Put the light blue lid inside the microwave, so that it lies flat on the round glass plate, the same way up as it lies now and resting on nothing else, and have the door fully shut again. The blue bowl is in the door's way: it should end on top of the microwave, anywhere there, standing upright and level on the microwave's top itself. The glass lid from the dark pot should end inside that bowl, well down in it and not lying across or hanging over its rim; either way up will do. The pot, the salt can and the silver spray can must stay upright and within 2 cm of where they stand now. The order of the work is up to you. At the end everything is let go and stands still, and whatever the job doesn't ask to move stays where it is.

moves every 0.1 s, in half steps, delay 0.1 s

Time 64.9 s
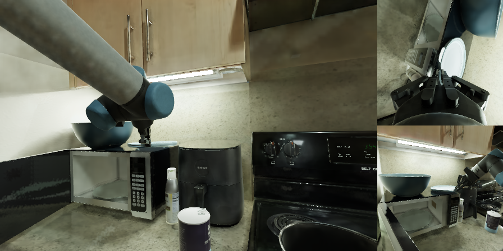C500 R462515428498569572498428569006

R488466444
R496494483
R501504498
R501506498
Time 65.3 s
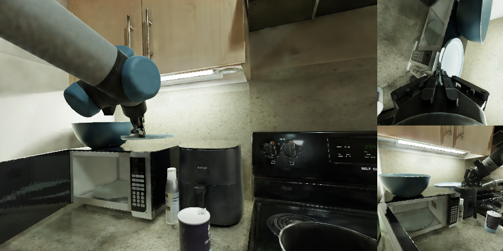C500 R461510421498568573498427568006

R501506498
R501506498
hold
hold
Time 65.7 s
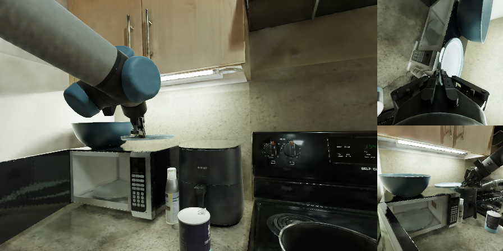C500 R461511421498568573498427568006

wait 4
R487498491
R448492465
R400486426503504500494
R359488388503506500494
R341498359506508500494
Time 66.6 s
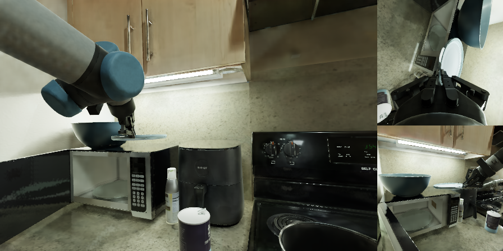C500 R446510410500568574499426568006

R344514344506508500494
R363528344508508499494
R389538359508508499494
R420538388507506501494
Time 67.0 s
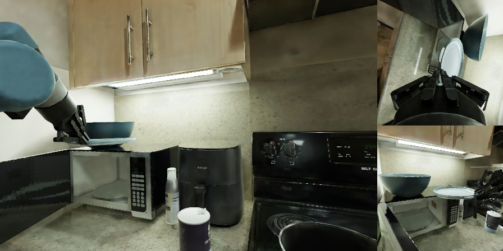C500 R421514383503565576502424565006

R452528427504504501494
R481512467
R495502490
hold
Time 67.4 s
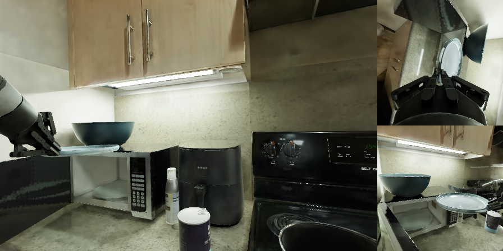C500 R415518374504563577504422563006

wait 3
R500502503
R499508513
R497520524
R495534536497502500494
